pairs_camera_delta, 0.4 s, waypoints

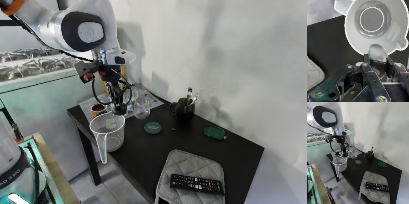R -140 15 578, 4 86 51, -50 -42 75, 29. Camera 513, 3 -85 -53

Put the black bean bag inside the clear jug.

position x=-26 y=+8 z=-14 rotation rx=-3.6 ry=-2.2 rz=-1.4 grip=-29
